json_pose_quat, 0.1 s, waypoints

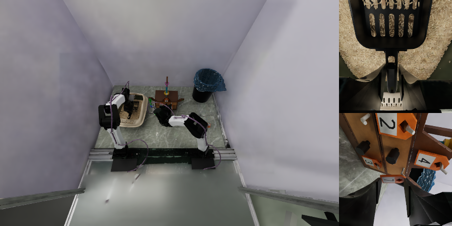R 384 -47 121, 93 -15 -34, 35 0 94, 46. L 372 319 51, 18 -1 -98, -8 -100 -1, 22. Camera -164 2 957, 50 -5 -86, -2 -100 4
{"right": {"position": [0.384, -0.047, 0.121], "rotation": [0.445, 0.608, 0.550, 0.360], "gripper": 0.046}, "left": {"position": [0.372, 0.319, 0.051], "rotation": [0.000, -0.995, 0.041, -0.092], "gripper": 0.022}}

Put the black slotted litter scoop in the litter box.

{"right": {"position": [0.386, -0.052, 0.128], "rotation": [0.458, 0.610, 0.535, 0.363], "gripper": 0.035}, "left": {"position": [0.380, 0.319, 0.031], "rotation": [-0.005, -0.993, 0.049, -0.106], "gripper": 0.009}}
